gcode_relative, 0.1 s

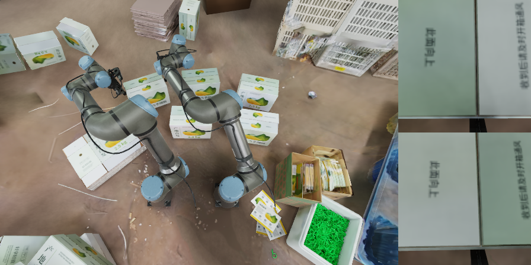R 736 203 196, -12 42 -90, 90 42 7, 0. L 612 464 200, 13 -29 -95, -90 -43 1, 0. Camera -175 -43 1151, 46 1 -89, 1 -100 0

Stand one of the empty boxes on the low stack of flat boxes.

T1 G91 G1 X-9.3 Y9.7 Z12.7 A0.5 B0.0 C0.6 S0.1
T2 G91 G1 X-11.8 Y8.7 Z12.5 A0.1 B-0.2 C0.5 S0.4
